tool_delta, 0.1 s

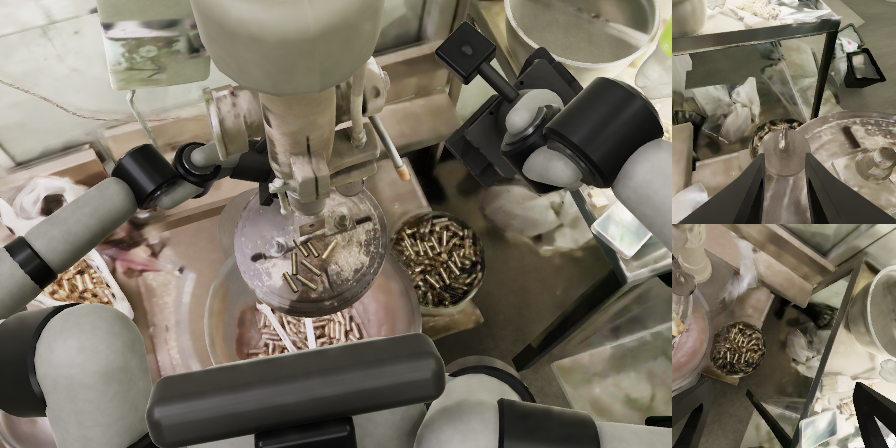R 174 584 404, -10 80 59, 70 -37 61, 89. L -12 778 444, 90 42 7, 8 0 -100, 25. Camera 1203, 0 91 42, 100 0 0

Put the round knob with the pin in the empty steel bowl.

R500500500500500500499 L501500504500500500499
